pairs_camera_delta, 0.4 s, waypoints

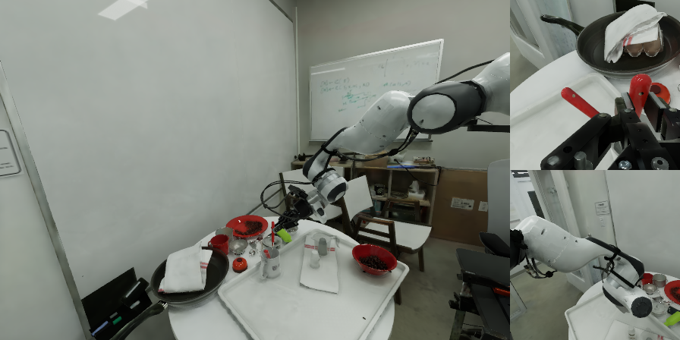R 83 240 832, -83 56 -8, -14 -8 99, 16. Camera 647, -6 -97 -25

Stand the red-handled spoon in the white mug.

position x=+6 y=+22 z=+8 rotation rx=+0.6 ry=-0.6 rz=+0.8 grip=-16
